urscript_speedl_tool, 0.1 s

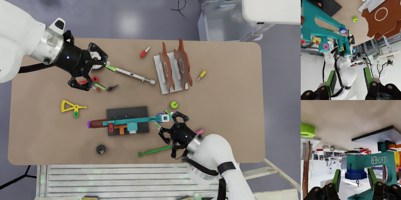R 106 921 -3, -66 50 57, -65 0 -76, 54. L -96 670 124, 70 65 -31, 49 -11 87, 53. Camera 1020, 6 99 8, 100 -6 0

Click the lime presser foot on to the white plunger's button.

speedl(in_tool([0.001, 0.032, -0.082, -0.19, -0.04, -0.08]), a=5) # right
rq_move(85) # right
speedl(in_tool([0.000, 0.000, 0.000, 0.00, 0.00, 0.00]), a=5) # left
rq_move(88) # left
